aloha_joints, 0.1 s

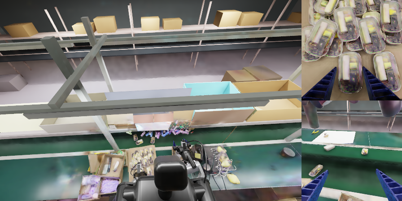R joints 10 -20 6 -135 -9 39 -82, 441 -214 236, 95 16 -26, 17 -99 1, 103. L joints 16 32 -41 -130 -20 68 37, 239 179 21, 58 3 -81, 4 -100 0, 59. Camera -73 49 1337, 70 -1 -71, -4 -100 -3
[0.286, 0.560, -0.710, -2.277, -0.357, 1.189, 0.644, 0.57, 0.174, -0.345, 0.104, -2.349, -0.164, 0.686, -1.424, 1.00]

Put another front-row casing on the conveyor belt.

[0.286, 0.557, -0.713, -2.259, -0.359, 1.177, 0.639, 0.57, 0.174, -0.345, 0.104, -2.349, -0.164, 0.686, -1.424, 1.00]
